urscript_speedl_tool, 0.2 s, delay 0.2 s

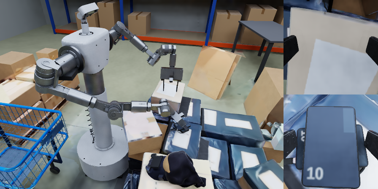R 303 966 1020, 53 82 24, 43 -1 -90, 94. L 223 792 1226, -2 98 -20, -99 0 13, 94. Camera 1167, 0 56 83, 100 0 0

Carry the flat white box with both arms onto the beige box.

speedl(in_tool([0.038, 0.021, -0.226, 0.00, 0.00, 0.00]), a=5) # right
rq_move(0) # right
speedl(in_tool([0.000, 0.000, 0.000, 0.00, 0.00, 0.00]), a=5) # left
rq_move(0) # left
